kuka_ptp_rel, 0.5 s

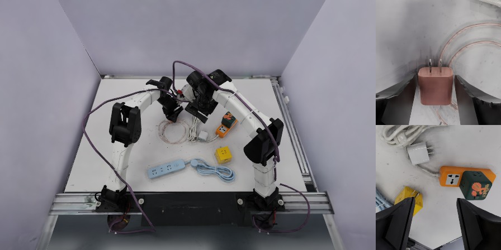R joints 38 118 125 -82 5 -20, 340 -75 189, 24 8 -97, 82 -55 16, 55. L joints -20 138 117 -57 28 46, 440 85 25, 1 -50 -87, -94 -31 17, 53. Camera -112 12 853, 52 0 -86, -1 -100 0

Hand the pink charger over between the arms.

R: PTP_REL {A1 0.00, A2 0.00, A3 0.00, A4 -0.07, A5 0.00, A6 0.00}
R: GRIP(54.2)
L: PTP_REL {A1 0.05, A2 -0.63, A3 -0.79, A4 0.57, A5 0.05, A6 0.07}
L: GRIP(0.0)
